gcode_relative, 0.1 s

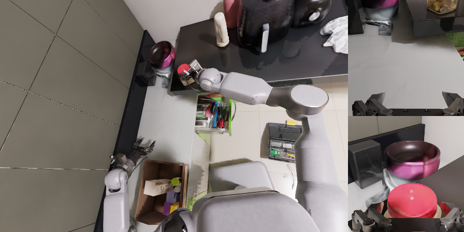R 780 108 115, 75 46 -47, 52 -85 0, 88. L 417 433 54, 73 -32 -60, -41 -91 0, 88. Camera 149 -43 848, 41 31 -86, -13 -91 -39

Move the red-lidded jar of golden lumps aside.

T1 G91 G1 X4.2 Y2.6 Z-3.3
